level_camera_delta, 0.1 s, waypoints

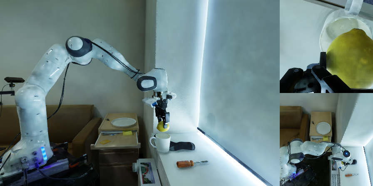R 137 304 813, 8 100 4, -32 -1 95, 67. Camera 844, 0 13 99, 100 1 0

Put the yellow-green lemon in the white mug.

R500542500499500498460
